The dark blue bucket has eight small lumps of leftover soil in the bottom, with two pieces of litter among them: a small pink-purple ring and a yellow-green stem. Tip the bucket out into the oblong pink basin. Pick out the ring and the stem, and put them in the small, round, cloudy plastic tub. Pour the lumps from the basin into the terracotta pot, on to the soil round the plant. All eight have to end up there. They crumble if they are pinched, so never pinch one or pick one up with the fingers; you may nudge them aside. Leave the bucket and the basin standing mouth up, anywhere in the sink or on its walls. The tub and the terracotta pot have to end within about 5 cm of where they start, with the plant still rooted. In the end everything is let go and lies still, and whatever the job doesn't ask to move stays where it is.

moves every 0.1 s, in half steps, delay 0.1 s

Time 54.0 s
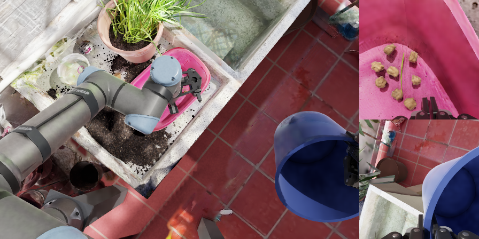C581 R588637263516589543469546417011 L495739306499600500527500404006

L491504529500500498510
L493502531502500498510
L491500531500500500510
L493500527500500500505
L496500526
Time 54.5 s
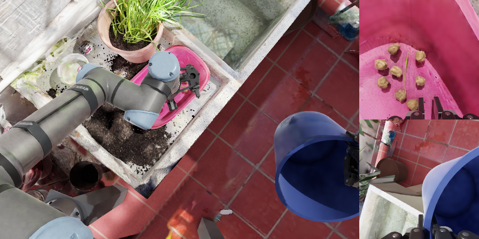C581 R588637263516589543469546417011 L494739309500600500527500404016

L496500524
L498500522
L500500520
L504500518
L504502517
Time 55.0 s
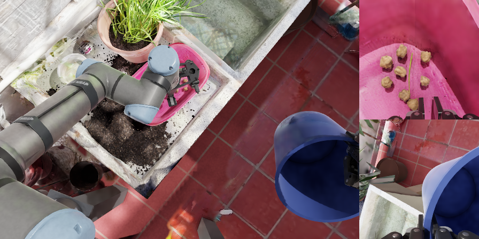C581 R588637263516589543469546417011 L494739313500600499527500404016

L507502515
L507502513
L507500511
L507500509
L507500507
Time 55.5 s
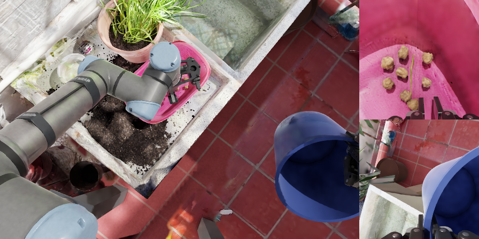C581 R588637263516589543469546417011 L495739314500600499527500404016

L509500507
L509500507
L508502505
L506502505
L506502503
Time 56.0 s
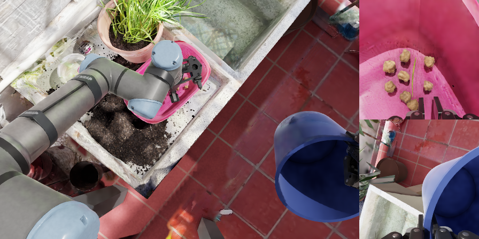C581 R588637263516589543469546417011 L496739315500600499527499404016

L508500503
L508500503
L510500501
L510500501
L510500501
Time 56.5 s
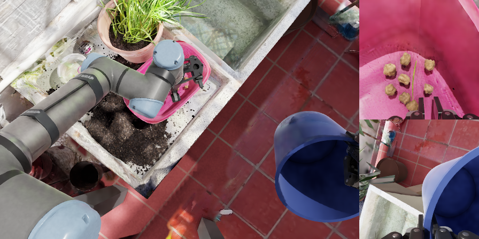C581 R588637263516589543469546417011 L497739316500600499527500404016

L508500501
L506500501
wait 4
L498492498
L496484496
L500476500
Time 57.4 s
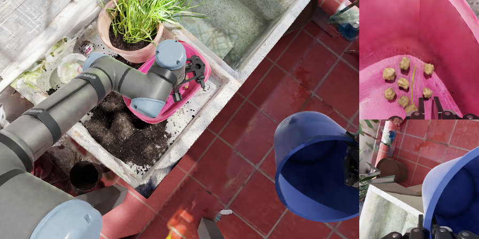C581 R588637263516589543469546417011 L498739316500600499527499404016

L504470504
L511474513502500500492
L516480520502500500492
L518486520502500500492
L520492520
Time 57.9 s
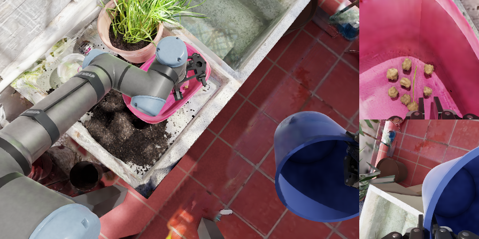C581 R588637263516589543469546417011 L499736317500600500527500404014

L520496520500500500488
L520498520500500500492
L515500515500500500492
L515502513500500500492
L513502511
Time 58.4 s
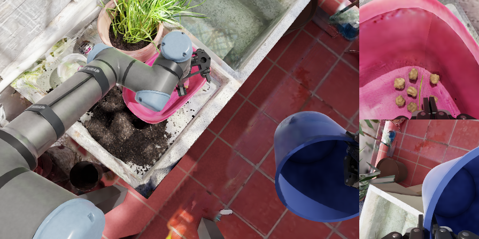C581 R588637263516589543469546417011 L502735320500600500527500404002

L515504511
L513504511
L509506507
L508508505
L504510502
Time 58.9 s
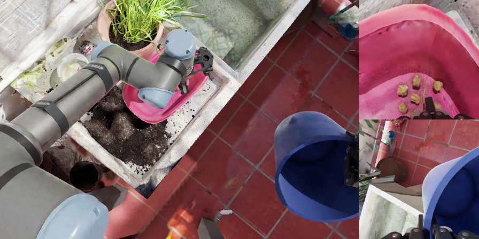C581 R588637263516589543469546417011 L504735321500600500527500404000

L504510502
L502510502
L502510502
L500510502
L500508500
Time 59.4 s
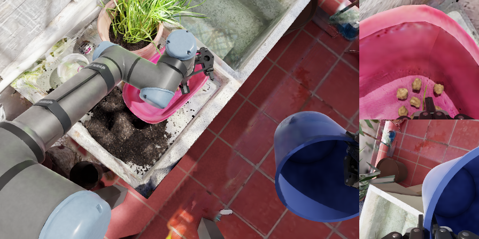C581 R588637263516589543469546417011 L504737321500600500527500404000

L500508500
L498508500
L498506502
L498506504
L497504506
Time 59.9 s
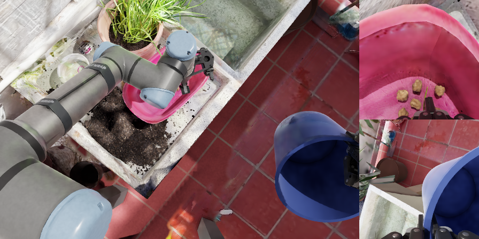C581 R588637263516589543469546417011 L504738322500600500527500404000

L497502506
L497500508500500500514
L497500510500500500513
L495500510500500500513
L495500508500500500513
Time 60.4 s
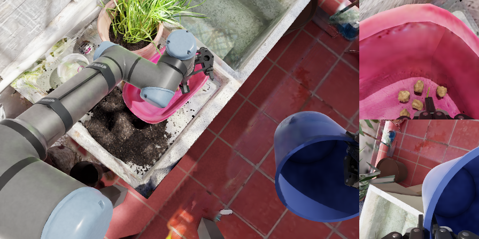C581 R588637263516589543469546417011 L504738322500600500527500404003

L495500508500500500506
L497500506
L498500504
hold
hold
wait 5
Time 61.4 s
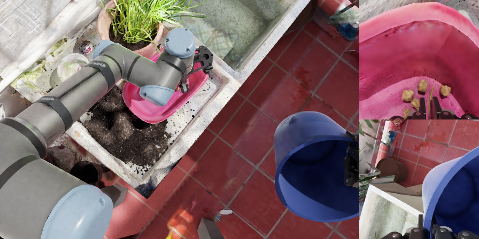C581 R588637263516589543469546417011 L504738323500600500527500404013

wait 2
L500500496
L503502494
L503504494
L503506494
L504508496
L502510498
L502508498
L502506498
L502504498500500500495
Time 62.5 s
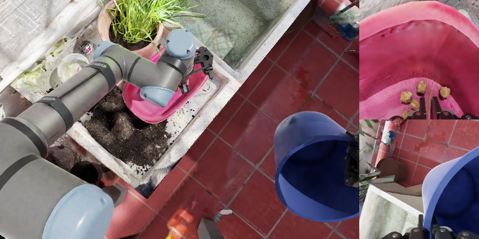C581 R588637263516589543469546417011 L504739323500600500527500404013

L502502498500500500495
L502502498500500500487
L500502498500500500487
L500502498500500500490
L500500498500500500492
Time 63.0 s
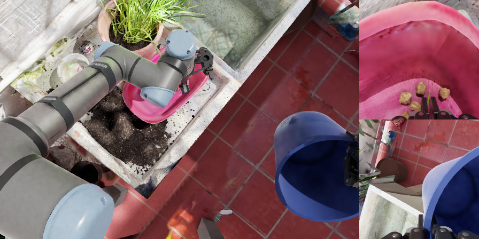C581 R588637263516589543469546417011 L504740323500600500527500404007

L500488500500500500495
L500476500500500500495
L498466500500500500495
L498456500
L496452496504494500495
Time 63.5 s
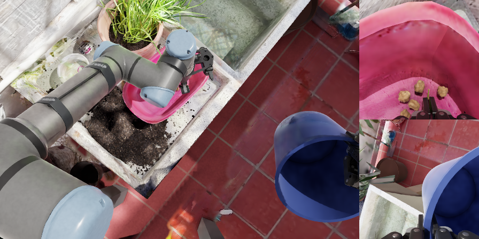C581 R588637263516589543469546417011 L504738322500600500527500404005

L493452491506488501495
L487456485508482501495
L482460478510478501495
L480464476510474499495
L478464474512472499495
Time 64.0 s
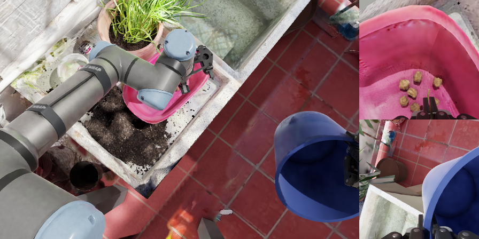C581 R588637263516589543469546417011 L503732320499600502533502406005

L478466474512470499495
L478466474512470499495
L479466472512470499495
L477466472512470499495
L477466472512470499495
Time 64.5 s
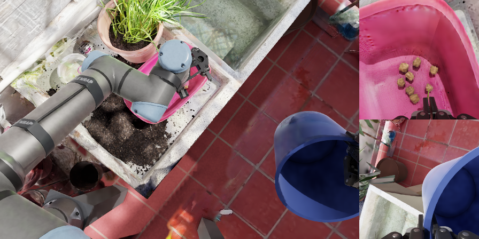C581 R588637263516589543469546417011 L500727316499600508547508412005

L477466472512470501495
L477466472512470501495
L478466474512470501495
L478466474512470499495
L478468474512470499495
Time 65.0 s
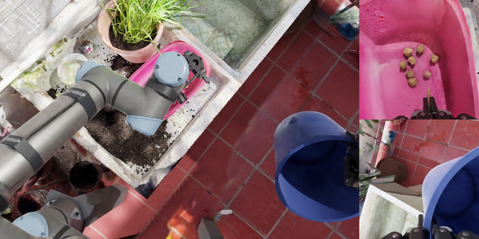C581 R588637263516589543469546417011 L496722311497599514561513422005

L482474480508478499495
L487482487506484501495
L493488491504492500495
L496492496
L498494498
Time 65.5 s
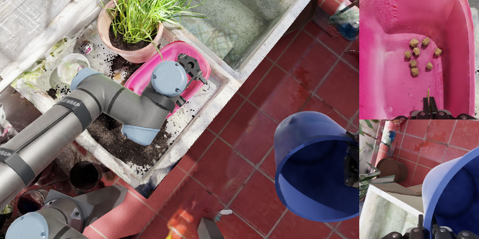C581 R588637263516589543469546417011 L494720309495598517568516429005

L498496500
hold
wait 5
L487500509
L453496526500496498495
L401490551500494498495
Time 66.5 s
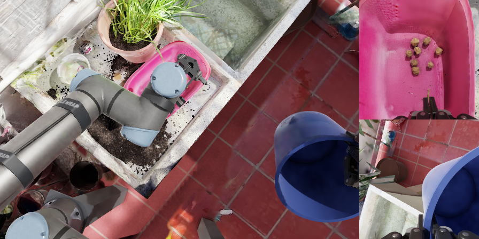C581 R588637263516589543469546417011 L493719309495598518568516429005

L340484571502490498495
L281480585502486498495
L232478587504484498495
L281484563504486498495
L262484551504486498495
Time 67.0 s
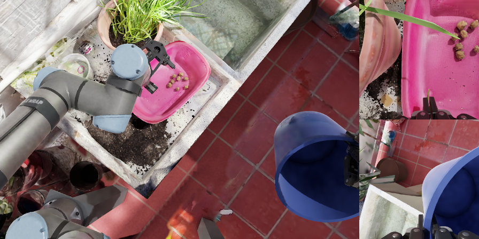C581 R588637263516589543469546417011 L464716321495598519573517434005

L252484534506486499495
L237484521506486501495
L294488510506488501495
L307490498506488503495
L336494490506490503495
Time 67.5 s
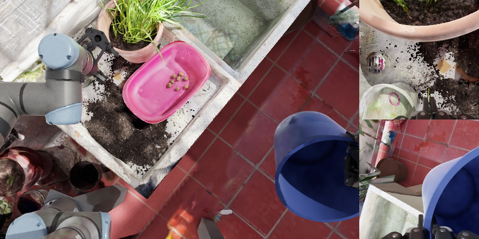C581 R588637263516589543469546417011 L430714325494597521577518439005

L369496487504492502495
L409496489502494500495
L444498493
L470498495
L486500499
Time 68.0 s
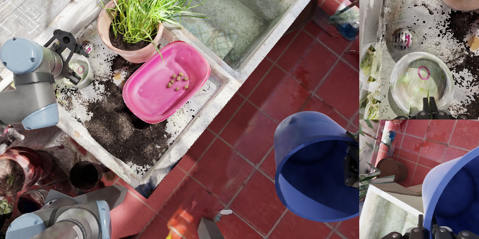C581 R588637263516589543469546417011 L414713324492597523579520442005

L494500499
hold
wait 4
L504508504
L505518511
L507526515
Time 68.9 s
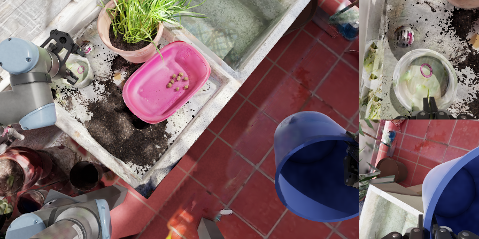C581 R588637263516589543469546417011 L413714324492597522580519443005

L508532519
L508536521
L508536521
L506538521
L506538521
